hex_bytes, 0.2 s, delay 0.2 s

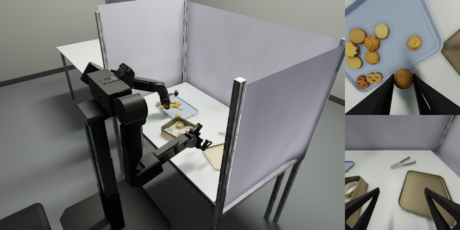R 191 969 1170, 76 35 55, 59 0 -81, 99. L -38 1007 1581, 25 97 3, 11 0 -99, 40. Camera 1075, 0 56 83, 100 0 0

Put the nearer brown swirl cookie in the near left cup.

80080080080080080001F80093B7DA8117E07ECA0F
